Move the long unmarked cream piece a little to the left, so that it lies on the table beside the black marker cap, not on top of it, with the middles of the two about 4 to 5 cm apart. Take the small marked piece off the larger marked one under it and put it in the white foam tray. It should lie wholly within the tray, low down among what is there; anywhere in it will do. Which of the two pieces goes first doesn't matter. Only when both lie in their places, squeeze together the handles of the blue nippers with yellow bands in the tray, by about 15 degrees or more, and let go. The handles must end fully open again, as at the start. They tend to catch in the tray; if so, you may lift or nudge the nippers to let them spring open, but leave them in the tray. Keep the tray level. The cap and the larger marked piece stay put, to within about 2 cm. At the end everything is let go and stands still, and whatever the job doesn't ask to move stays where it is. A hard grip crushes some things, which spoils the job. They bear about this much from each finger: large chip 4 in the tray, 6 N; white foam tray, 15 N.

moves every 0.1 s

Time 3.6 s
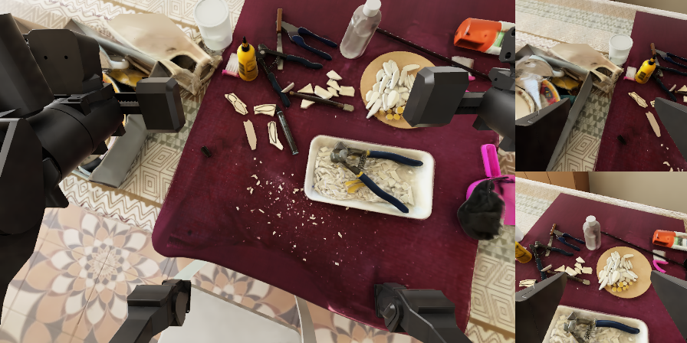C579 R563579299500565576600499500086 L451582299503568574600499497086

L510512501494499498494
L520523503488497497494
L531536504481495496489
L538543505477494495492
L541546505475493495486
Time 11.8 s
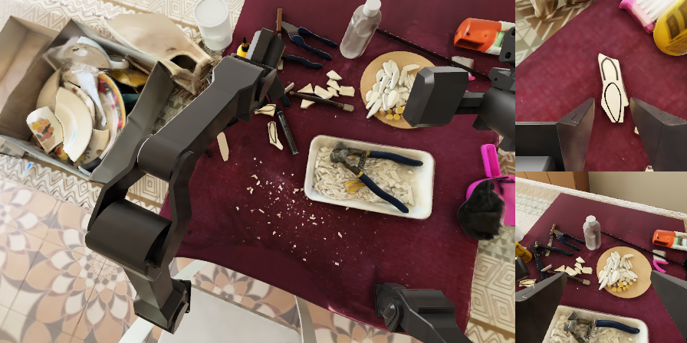C579 R563579299500565576600499500086 L483644319481593532585499552036

L500503499500501500479
L500501499500501500479
L500500500500500500492
L500500500500500500495
L500500500500500500495
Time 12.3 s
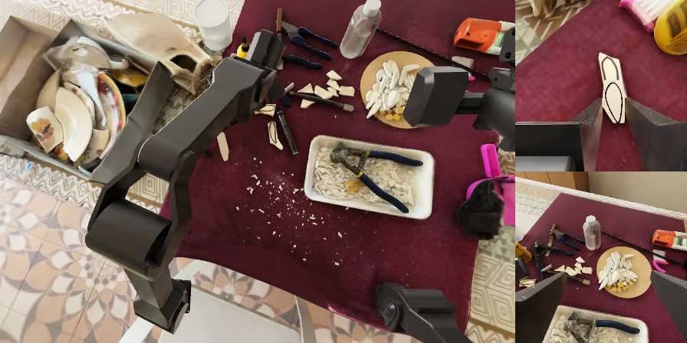C579 R563579299500565576600499500086 L482645319481593532586499552021

L500500500500500500495
L500496500500500500505
L500492500
L500487499
L499485499
L500491500
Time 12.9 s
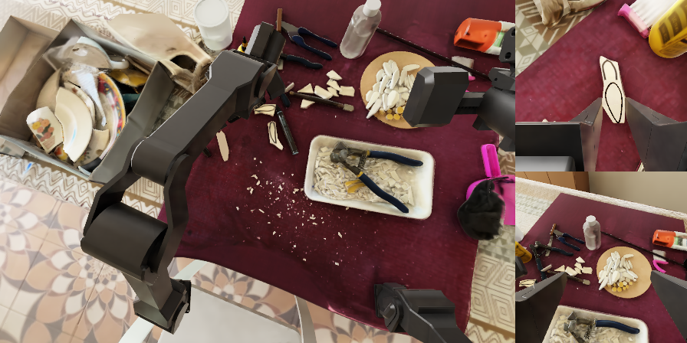C579 R563579299500565576600499500086 L482641319481593532586500552021

L500497501
hold
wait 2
R501507493497505508500 L506494495498508501500
R501513487494510515500 L512488489496515501500
R502521479491516524490 L520482483494525501500
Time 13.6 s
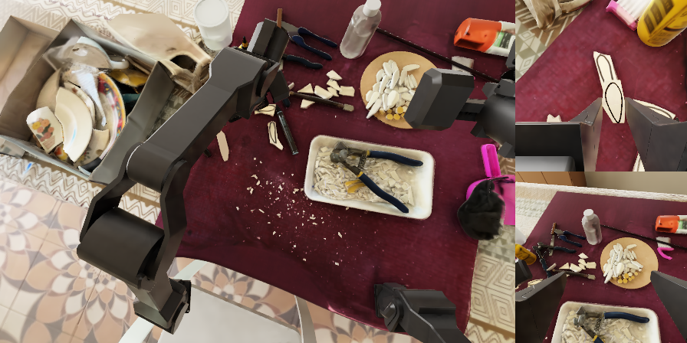C579 R564582295498568573599513490082 L485637316485594530592502539021

R502525474489520528490 L525479480492530501500
R502527472487523530491 L527481478493533500500
R502527472486524529500 L528485476494533500500
R502527472485525527490 L529491475495533499500
R502527472484525526500 L530494475496533499500
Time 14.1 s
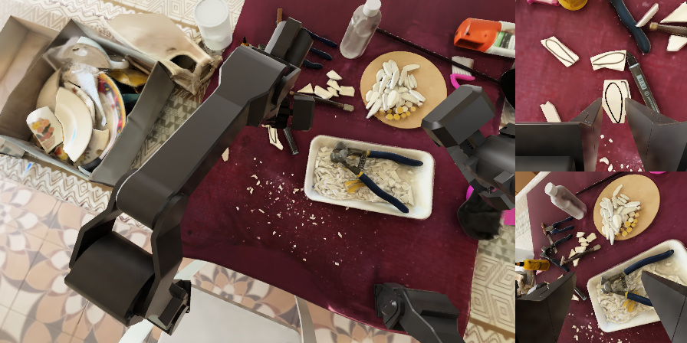C579 R565595281490580559569548446062 L499630305502597523599502484021

R502527472484526525489 L531498474497534499500
R502527472484527524500 L532500474499534498500
R502527472483528522490 L532501473500533497500
R502528473482529521500 L532501473501533497500
R501529477482529519489 L532501473502534497500
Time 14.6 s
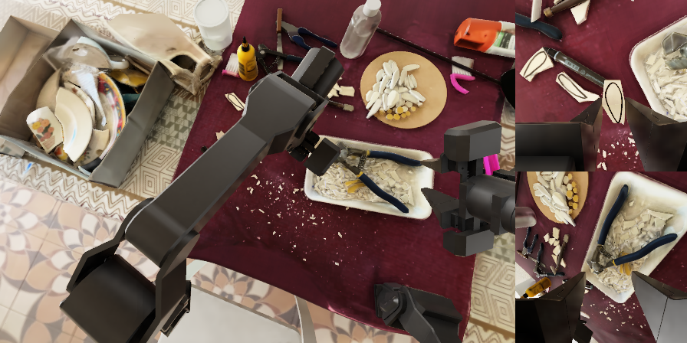C579 R565608268481589542513544411047 L515630291518597515573497432021

R500530480481530518500 L531501473502534496500
R498531486481530517489 L532501473504533495500
R497533489480531516500 L532500473505533494500
R497530494482527513492 L528500477505528495500
R497526497485523510500 L523500481504523496500
